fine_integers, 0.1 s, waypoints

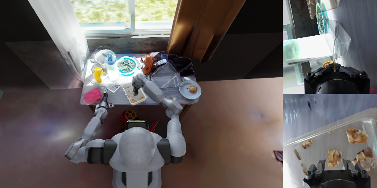R 592 22 30, 8 17 -98, -99 -10 -10, 48. L 638 286 54, 97 -2 -25, -24 16 -96, 4. Camera -119 0 1317, 48 -3 -88, -2 -100 2
59223,2227,2980,-22040,19763,784,4795,63768,28606,5372,-12487,14904,-9982,360

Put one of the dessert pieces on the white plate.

59079,2365,2469,-22057,19788,882,4774,63768,28603,5374,-12385,15002,-10006,0
